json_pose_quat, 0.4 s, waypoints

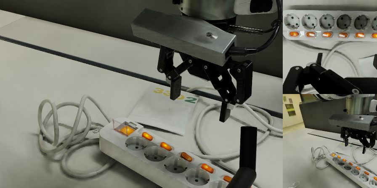R 570 -219 135, 2 2 -100, 17 99 3, 88. Camera 48 -401 503, 74 41 -53, 48 -88 0
{"arm": {"position": [0.570, -0.219, 0.135], "rotation": [0.007, 0.085, 0.996, 0.012], "gripper": 0.088}}

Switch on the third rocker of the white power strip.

{"arm": {"position": [0.555, -0.220, 0.151], "rotation": [-0.002, 0.083, 0.997, -0.001]}}
